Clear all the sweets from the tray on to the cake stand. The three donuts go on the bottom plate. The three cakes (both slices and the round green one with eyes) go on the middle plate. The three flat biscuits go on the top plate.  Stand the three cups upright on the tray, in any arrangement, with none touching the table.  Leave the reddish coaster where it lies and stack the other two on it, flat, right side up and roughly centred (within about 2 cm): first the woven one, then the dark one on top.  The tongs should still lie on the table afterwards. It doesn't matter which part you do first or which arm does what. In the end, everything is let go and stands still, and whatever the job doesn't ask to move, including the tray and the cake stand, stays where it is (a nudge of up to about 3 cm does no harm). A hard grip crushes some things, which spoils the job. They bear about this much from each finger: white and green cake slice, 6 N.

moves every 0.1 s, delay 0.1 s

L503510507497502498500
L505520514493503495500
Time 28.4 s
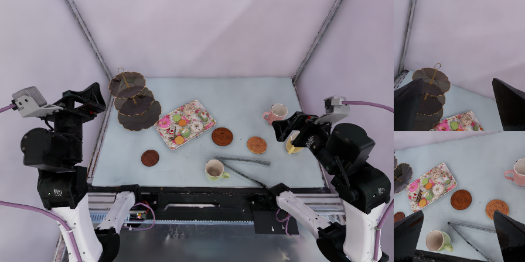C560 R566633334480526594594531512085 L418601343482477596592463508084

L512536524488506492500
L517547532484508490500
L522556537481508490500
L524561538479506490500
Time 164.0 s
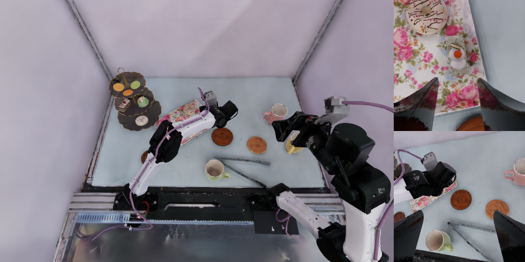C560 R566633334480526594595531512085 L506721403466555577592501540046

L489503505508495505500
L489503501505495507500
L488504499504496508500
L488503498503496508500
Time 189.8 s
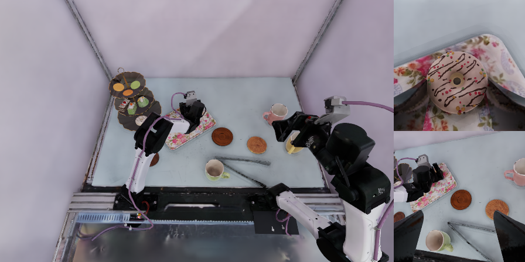C560 R566633334480526594595531512085 L482735424481539590598501520065

L500490500501499499507
L501481501503499498500
L503472500504499497500
L504463499505499496500
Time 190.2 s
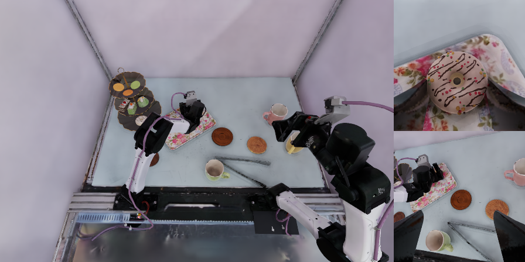C560 R566633334480526594595531512085 L482735424481539590598501520065

L503448496505500496500
L501433493505500496500
L487425482504503494500
L473427470504505492500
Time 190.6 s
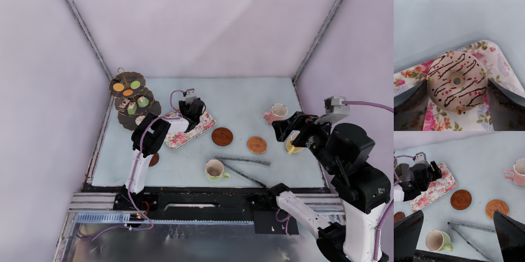C560 R566633334480526594595531512085 L482727424482539590598500520065

L464448462502507492500
L460471460500508494500
L463487464499509495500
L477496472499509496500
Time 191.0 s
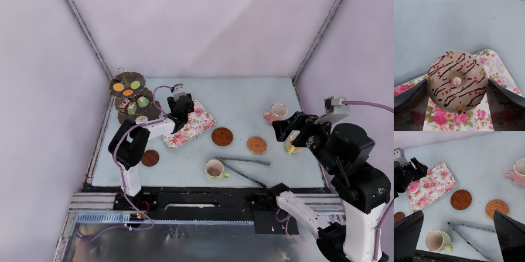C560 R566633334480526594595531512085 L472711414489537592599492515065

L480493473501509496500
L480487474503509495500
L473487468504509494500
L478485475504508495500
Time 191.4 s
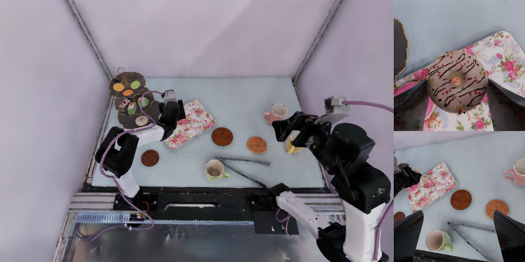C560 R566633334480526594595531512085 L463713406496541591599491509065

L478486477505508495500
L479490476505509496500
L472497469503509497500
L477495474503507497500
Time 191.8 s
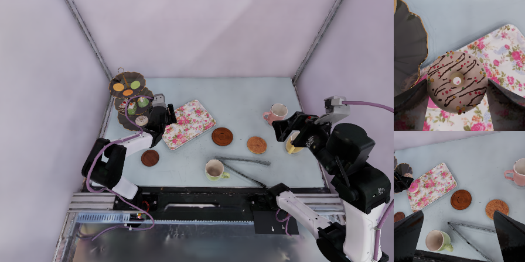C560 R566633334480526594595531512085 L453712399502540591599487504065

L479492477505508498500
L478494477505509498500
L471501472503510499500
L477499477503508499500
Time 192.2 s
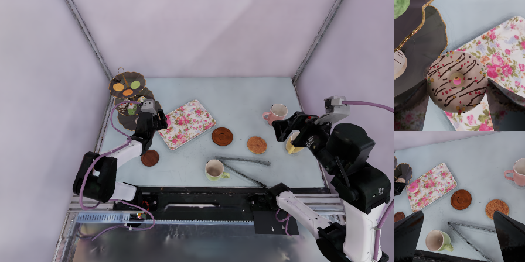C560 R566633334480526594595531512085 L443712392505539592599485501065

L479498480504509500500
L479502480503511501500
L471507476503511502500
L477503481503509502500
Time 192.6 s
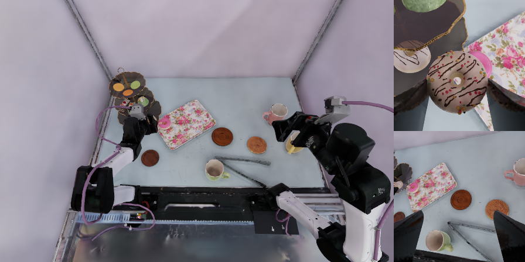C560 R566633334480526594595531512085 L432712387508538592599485498065

L481501483505511502500
L481501485506512503500
L474504483506512503500
L481502486505510503500
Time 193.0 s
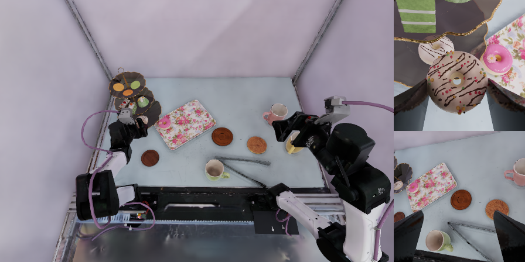C560 R566633334480526594595531512085 L420713383510536593599486495065

L485499489507512504500
L483500490508513504500
L476502489509512504500
L480504490507510504500
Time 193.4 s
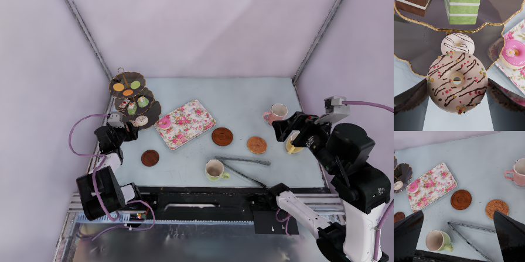C560 R566633334480526594595531512085 L409713380512532594599489491065

L488502494508511504500
L493500498509511505500
L490500500509510504500
L489498500508508504500
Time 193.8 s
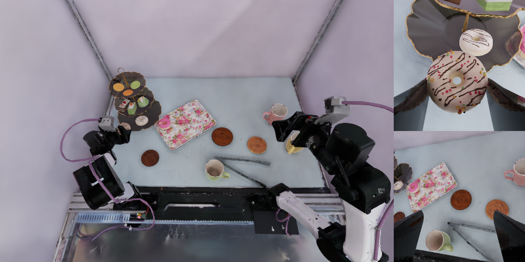C560 R566633334480526594595531512085 L400716379515528595599492487065

L493494501508508505500
L499490506508507505500
L501490510507506504500
L503492512506505503500
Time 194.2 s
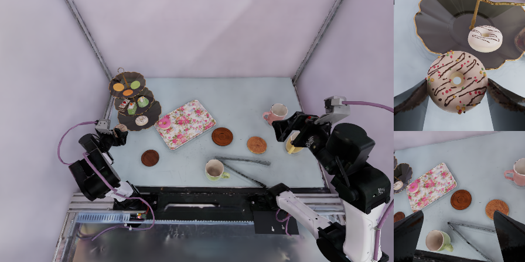C560 R566633334480526594595531512085 L396717379517526595599494484065

L504493511505505503500
L504494511505504502500
L505493511505504502500
L506493509504504502500
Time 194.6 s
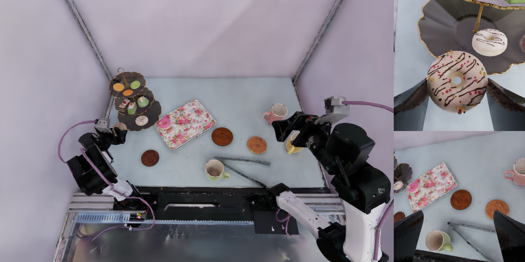C560 R566633334480526594595531512085 L395718381518524596598496483065

L505492506504503501500
L505492504503503501500
L505493503503503501500
L506494502502503500500
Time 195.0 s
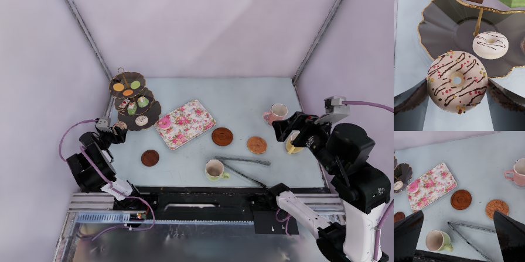C560 R566633334480526594595531512085 L395718382518523596598497482065

L506494502502503500500
L506495502502503500500
L506495502502503500500
L506495502502503500500
L506494502502503500500
L506494502502503500500
L506495502502502500500
L506495502502502500500
L506495501502502500500
L505496501
L505496500
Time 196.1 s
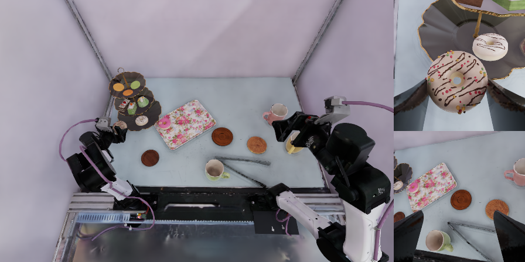C560 R566633334480526594595531512085 L395717383518522596598498482065

L505497500
L505497500
L505497500
L505497500
L505497500
L505497500
L505497500
L505498500
L504498499
L503499499
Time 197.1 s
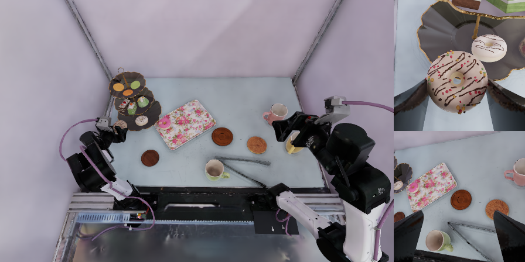C560 R566633334480526594595531512085 L396717383519521596598499481065

L503499499
L502499499
L500500506500497499500
L499501514500494499500
L497502523500491499500
L493504529500489499500
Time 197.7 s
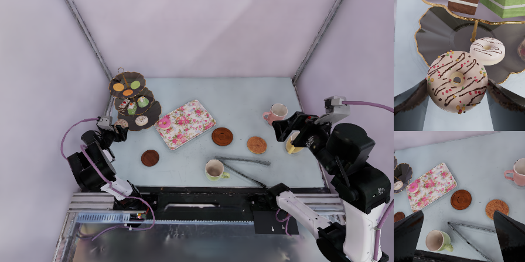C560 R566633334480526594595531512085 L397717385519521596598499481065

L490503532500490500500
L489502532501491500500
L490505526501493501500
L492509519501494501500
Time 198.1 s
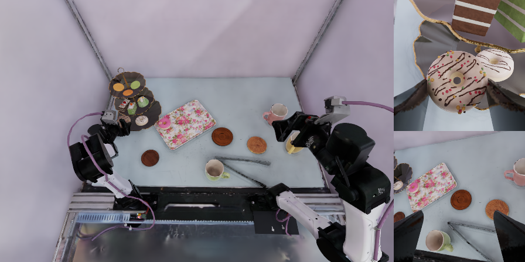C560 R566633334480526594595531512085 L398719394515522596599498485065

L493512510501495500500
L493511506501496500500
L493507504502496501500
L494504503502497501500
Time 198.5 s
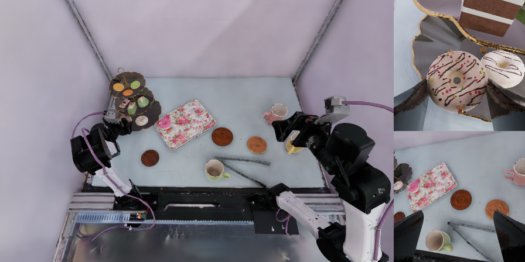C560 R566633334480526594595531512085 L397724397513523596599497487065

L494501502502497501514
L495501501501497501514
L496500501501497500511
L496502500
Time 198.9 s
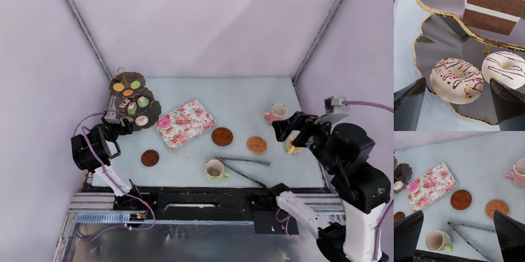C560 R566633334480526594595531512085 L396724398512521597599499488078

L497503500
L497504499
L497504499
R493508507500497499500 L497497499500498500500
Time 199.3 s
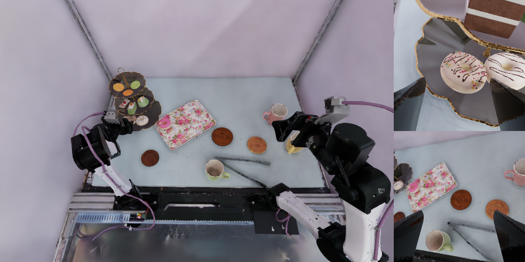C560 R566633334480526594595531512085 L396723398512520597599499488078

R485516513500493497500 L496491500502498501500
R473528523499488496500 L495487489502498501500
R465532528500484494500 L493484477
R455533532502480494500 L492481458
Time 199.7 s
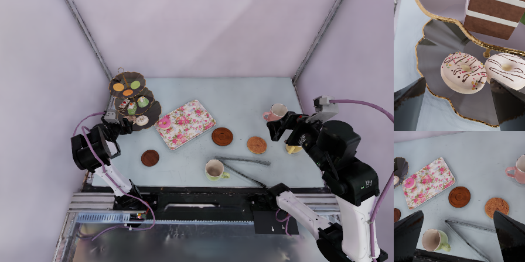C560 R563640339478531593595528514085 L396722398512519597599500488078

R448532534504478494500 L492485442
R444532536505477495500 L501485439498500499506
R442532538504477495500 L513482442498503499506
R440531538504477495500 L532472460499506498505
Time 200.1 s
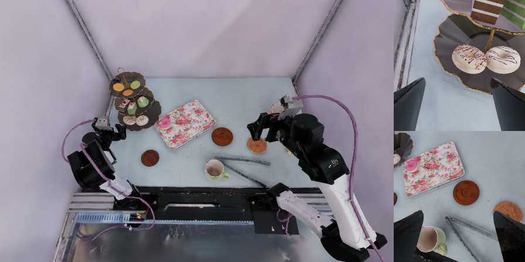C560 R549655348463536586593522531085 L392712383507514599600502492081

R438529536505477496500 L543466473499508496500
R436528534506476496500 L549465483498507493500
R437527532506476497500 L548467486496505489500
R436525532506476498500 L538463486495500486500
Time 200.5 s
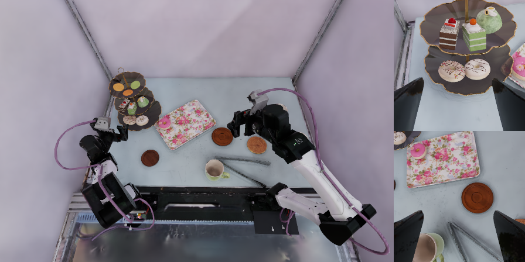C560 R532669360450543575586517548085 L404694376516505599598508484083

R435524531506476498500 L526456486496496485500
R434522531507476499500 L515452483496491484500
R434521530507475499500 L509452481496489483500
R433517531508475501500 L501453479496487482500
